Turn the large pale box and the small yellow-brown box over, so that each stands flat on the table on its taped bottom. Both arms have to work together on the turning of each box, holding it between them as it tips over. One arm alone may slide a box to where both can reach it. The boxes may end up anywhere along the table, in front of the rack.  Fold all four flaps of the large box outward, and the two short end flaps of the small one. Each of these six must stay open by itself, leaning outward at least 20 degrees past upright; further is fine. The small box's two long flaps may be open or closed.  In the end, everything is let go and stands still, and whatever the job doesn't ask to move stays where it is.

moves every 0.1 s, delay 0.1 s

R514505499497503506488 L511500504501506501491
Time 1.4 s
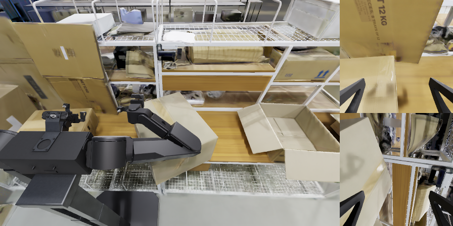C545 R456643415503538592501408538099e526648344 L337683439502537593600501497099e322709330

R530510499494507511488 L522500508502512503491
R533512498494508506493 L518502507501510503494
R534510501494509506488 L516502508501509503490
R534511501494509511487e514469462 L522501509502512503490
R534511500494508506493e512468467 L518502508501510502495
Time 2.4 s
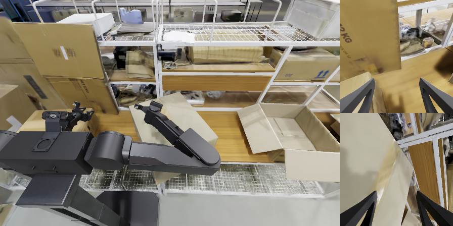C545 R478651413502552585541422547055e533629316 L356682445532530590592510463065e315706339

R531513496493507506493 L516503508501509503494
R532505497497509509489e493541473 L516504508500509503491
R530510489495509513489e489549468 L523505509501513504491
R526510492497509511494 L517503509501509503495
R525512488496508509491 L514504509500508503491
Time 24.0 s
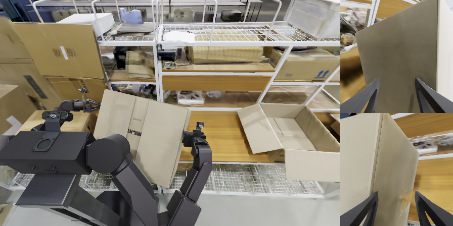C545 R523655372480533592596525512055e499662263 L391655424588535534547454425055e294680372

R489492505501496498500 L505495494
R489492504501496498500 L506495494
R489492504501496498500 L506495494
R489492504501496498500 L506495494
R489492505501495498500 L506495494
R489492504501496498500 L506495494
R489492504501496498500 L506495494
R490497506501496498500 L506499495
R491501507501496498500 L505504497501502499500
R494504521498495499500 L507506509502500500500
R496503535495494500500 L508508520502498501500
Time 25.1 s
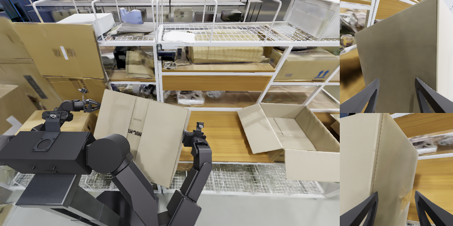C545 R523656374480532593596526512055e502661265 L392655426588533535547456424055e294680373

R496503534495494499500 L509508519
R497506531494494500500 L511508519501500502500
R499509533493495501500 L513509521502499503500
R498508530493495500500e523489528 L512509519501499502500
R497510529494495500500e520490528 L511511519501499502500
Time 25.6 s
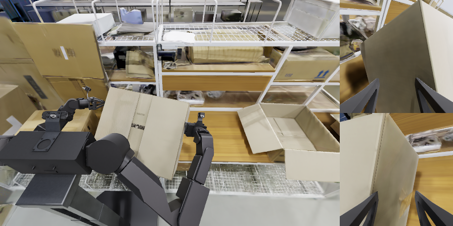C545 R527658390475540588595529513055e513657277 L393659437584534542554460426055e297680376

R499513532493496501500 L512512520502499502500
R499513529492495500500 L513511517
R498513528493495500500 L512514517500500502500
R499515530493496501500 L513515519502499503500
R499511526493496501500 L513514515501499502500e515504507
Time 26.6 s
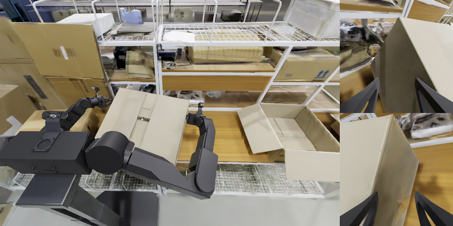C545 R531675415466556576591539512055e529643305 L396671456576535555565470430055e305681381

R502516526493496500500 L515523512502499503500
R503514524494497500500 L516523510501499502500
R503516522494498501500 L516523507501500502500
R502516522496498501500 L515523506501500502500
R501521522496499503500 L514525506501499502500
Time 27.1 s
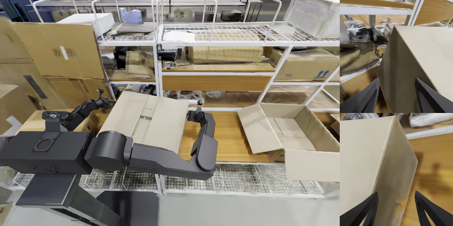C545 R534684426464566566591539511055e531641321 L397681464570535562571476433055e308682382

R500525521495499504500 L513527506501499502500
R500528519494499503500 L514529503501499502500
R500530518494499504500 L513529502501499502500
R513519508496500503500 L501519500
R526508499498502503500 L488509499499503500500
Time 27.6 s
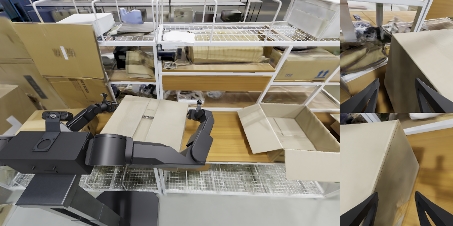C545 R536691434458569560589543513056e528648333 L398691468566534567575481436055e310684381

R529506493497503502500 L482509500
R523491492498505501500 L475513494499501501500e484503485
R515478489498504501500 L472517485499502500500e479506478
R510469486 L471519481499501499500
R514465483499503497500 L474515480501502499500
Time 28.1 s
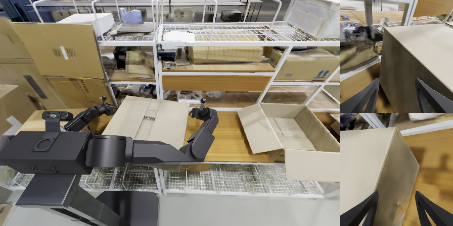C545 R541684432457568559588545513057e529646334 L397695459574531559566479428056e307686376

R511468481499503496500 L477510480502503498500
R507473481498501495500 L479511481500503498500
R507482487498501497500 L479511490
R507487488498502496500e506476485 L480509494500499501500
R507491486497504495500e506473483 L482506494501500500500
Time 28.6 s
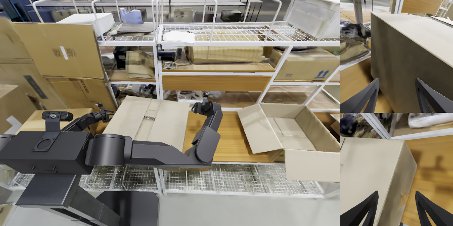C545 R542671427460569560590541512057e532637327 L395698449580526553559477422056e301688369

R509491482495503493500 L481509494500500501500
R505491487498502496500 L480510497
R505493490499502497500 L482508498500499501500
R507496490497502497500 L483506499
R508494492498502497500 L482508500
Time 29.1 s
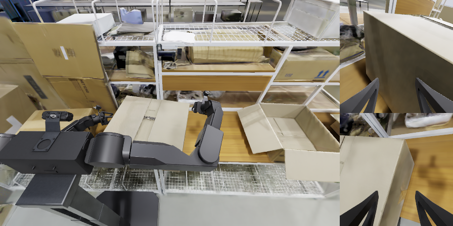C545 R542666422467573559593535509057e533627321 L394699443583523550555477419056e298688365

R508494493498502497500 L482508500499498502500
R509495491497503497500 L483507500500499502500
R508495493498503498500 L483507501
R507498493498502497500 L483507503499498502500
R507500496 L484507504499498502500
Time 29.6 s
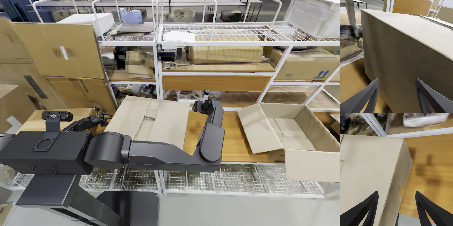C545 R542663421469574560594532508057e534622319 L393700441584522549553477418056e297688364

R507502496498502499500 L484507506499497502500
R508501497 L483507507499497503500
R508501497 L484507507499497503500
R508501497 L483507507499497503500
R507501498 L487506505499498502500
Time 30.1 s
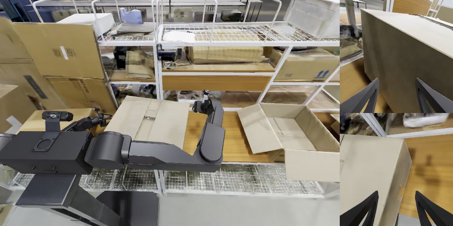C545 R542663420470575559594532508057e534621319 L391700441584523549554478419056e296688364

R505500499 L493503504
R505500499 L496502504
R504501499 L496501503
R503500499 L497500502
L498501501
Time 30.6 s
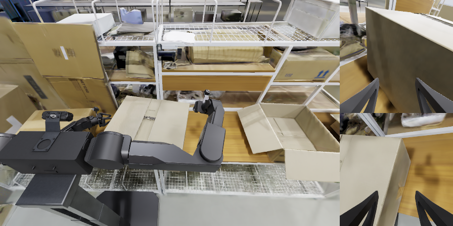C545 R543663420471575559595532506057e534620318 L390701442583524550555478419056e295687363

hold
hold
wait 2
L507499497
L513499493499499500500
L521497488
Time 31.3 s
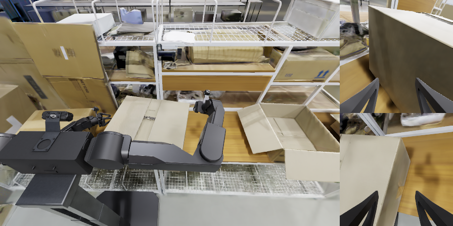C545 R543663420471576559595532506057e534620318 L388702443581526552558477422056e296688363

L529495482
L539493482503504499500
L544493481505506500500
L548493480506507499500
L551493480507507499500
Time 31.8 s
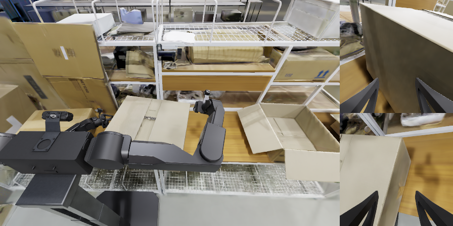C545 R543663420471576559595532506057e534620318 L397702440580526554558484420056e301691363

L557493477507508499500
L558493476507509500500
L545493480505507500500
L542493482506506500500e526510504
L545492484508506500500
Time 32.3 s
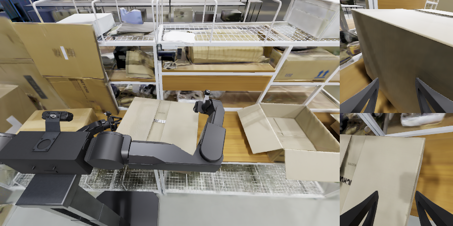C545 R543663420471576559595532506057e534620318 L413702434583523551553493416056e310694365

L546492482505507498500
L548493480506507499500
L545494483508506501500
L542495485505506500500
L545496482505506500500
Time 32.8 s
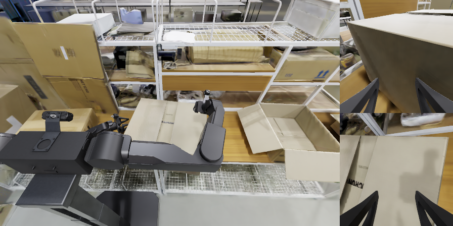C545 R543663420471576559595532506057e534620318 L430700428586518548548504412056e321697367

L546496482507505502500
L541497483505505501500
L543497481505506501500
L543497483507506502500
L535496485504505500500
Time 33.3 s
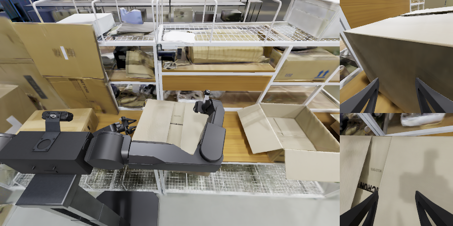C545 R543663420471576559595532506057e534620318 L442699424587516546544514412056e330698370

L535496484504505500500e526502503
L534497485506504501500
L531497486503504500500
L514493487501504500500
L498490492
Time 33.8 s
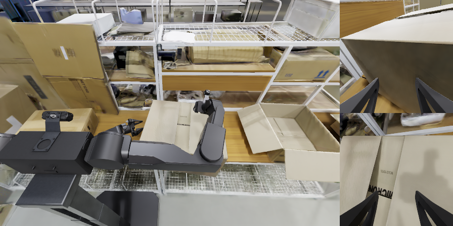C545 R543663420471576559595532506057e534620318 L453699420589515544540520411056e337698371

L492486495
L490486497
L491486499
L494486499
L495486498
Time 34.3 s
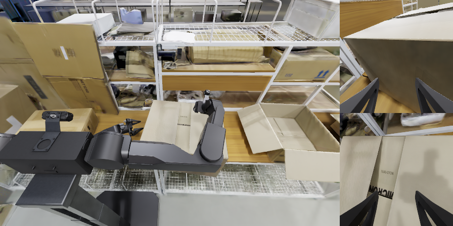C545 R543663420471576559595532506057e534620318 L449697419589515543539520410056e334698371

L495487499
L494487499
L495488499
L497489499
L500490498
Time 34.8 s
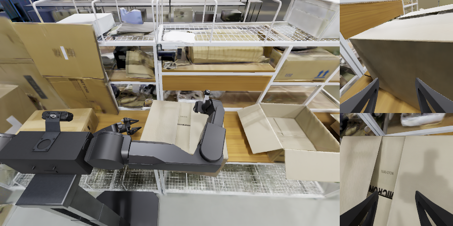C545 R543663420471576559595532506057e534620318 L446696420589515543540520410056e332698371

L502490498
L502491498
L502491498
L502491498
L502493499
L501496500
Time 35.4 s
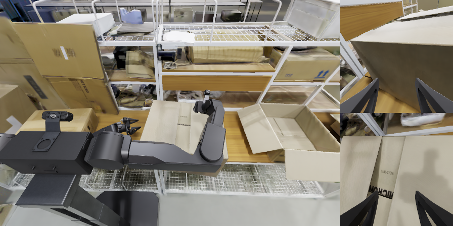C545 R543663420471576559595532506057e534620318 L446694420589514542539521410056e331698371

L501498499
L501498499
hold
hold
hold
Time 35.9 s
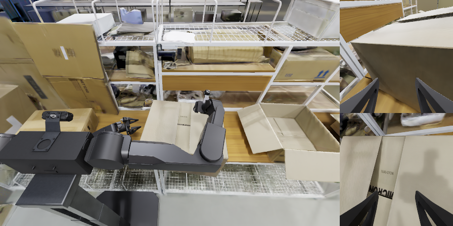C545 R543663420471576559595532506057e534620318 L446694419590514542539521410056e330697371

L486500502498497501500
L471500504497494502500
L459500506497493502500
L471505502497495502500
L474504501497495502494
L470502501496495502494
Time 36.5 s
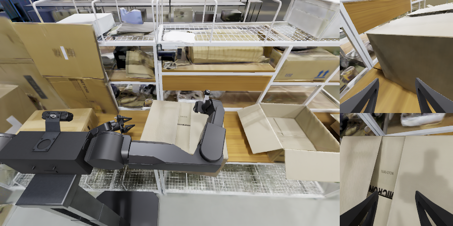C545 R543663420471576559595532506057e534620318 L434693423585519549546519413054e322697368

L460502503495493502500
L470505503497495502500
L474503500497496501500
L470503500496495502500
L459504503496492503500
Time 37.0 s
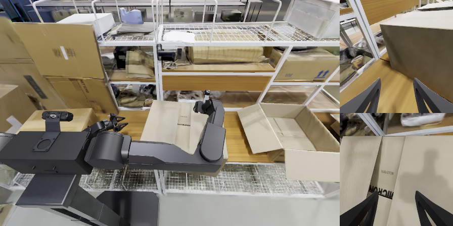C545 R543663420471576559595532506057e534620318 L419692425580525555553515417050e313697364

L471505502497495502500e485500485
L475503500497496501493
L470503502496494502493
L461503503496493503500
L471504502497495502500
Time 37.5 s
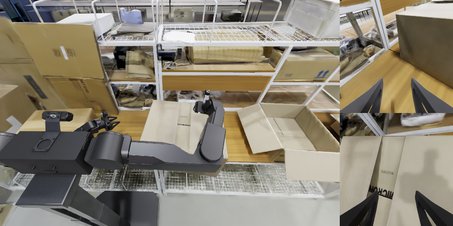C545 R543663420471576559595532506057e534620318 L403693428572531562561512422043e305695359

L473504501497495502500
L470504501495494502500
L459504503496493503500
L471504502498495503500
L473504501497495503493
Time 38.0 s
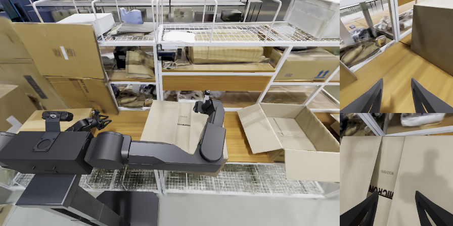C545 R543663420471576559595532506057e534620318 L390693431566536566568511427043e296692355

L470504501495494502493
L459504503495493503500
L471505502497495503500
L473504501497495502500e489496488
L470504501496494502500
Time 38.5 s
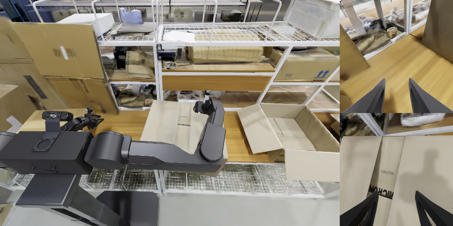C545 R543663420471576559595532506057e534620318 L375693434558543570574508433036e288688351

L459504503496493503500
L471504502497495503500
L471504502497495503493
L470504500496495502493
L459505502495493504500
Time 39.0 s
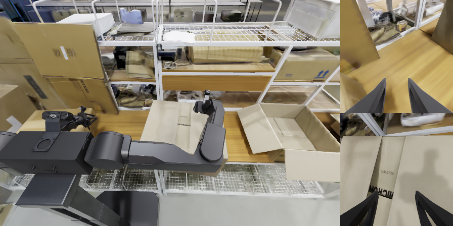C545 R543663420471576559595532506057e534620318 L362693436551547572579507439031e283685348

L470505502497494503500
L473505501497495503500
L468508500495494503500
L456507503494492504500
L469506502496494503500
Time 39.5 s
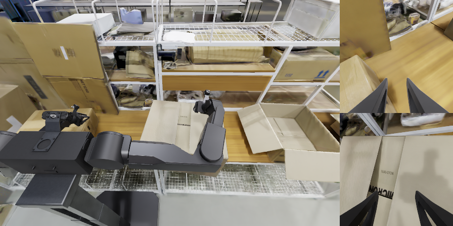C545 R543663420471576559595532506057e534620318 L346692438541554573585507447029e276679344

L470508502496494503494e494495490
L464511501494493503494e493494489
L454510504494491503500
L465509503496494503500
L467509502495494503500
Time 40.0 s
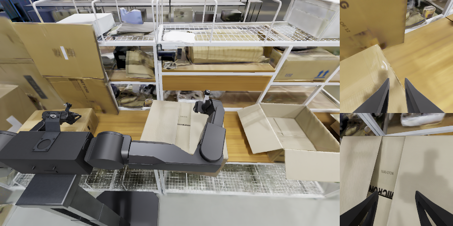C545 R543663420471576559595532506057e534620318 L331692440532558575589508455023e271674341

L465511500494493503500
L453509502494491504500
L465509500495493503500
L466509501495493503495
L464510499494493503495
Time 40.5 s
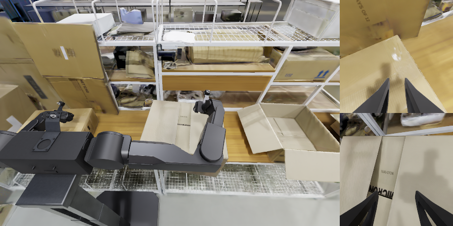C545 R543663420471576559595532506057e534620318 L319692441524563573592508462022e267670339

L453510500494491504500
L464509500496493503500
L466510499495494503500
L463510498494493503500
L451508499494491504500e494490494
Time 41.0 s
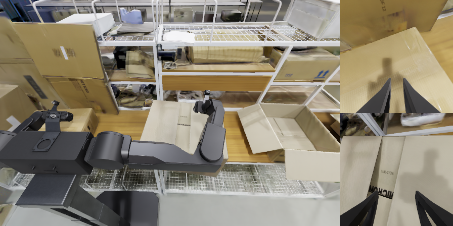C545 R543663420471576559595532506057e534620318 L304693442515569571595510471018e264665337

L464508499495493502500
R485501503500496498500 L467510498495493502495
R471501505501492497500 L463510497494493503495
R457499507502488496500 L452508498494491503500
R467498506502491497500 L463506499496493503500
